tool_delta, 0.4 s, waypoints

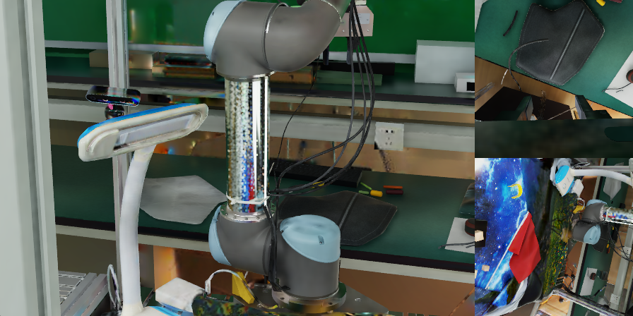R 237 322 1768, 1 100 4, 99 -1 12, 47. Camera 755, 0 30 95, 100 0 0

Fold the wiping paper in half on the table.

R597400652501504494500
